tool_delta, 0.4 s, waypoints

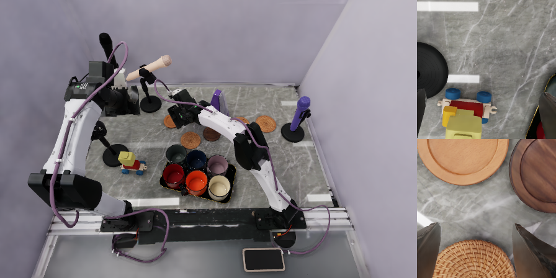R -110 778 568, -41 74 53, 79 1 61, 58. L -296 593 470, 0 82 57, 100 -3 5, 88. Camera 858, 2 86 51, 100 -2 0

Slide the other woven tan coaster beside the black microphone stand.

R470492527502495497501 L525489479500518505501
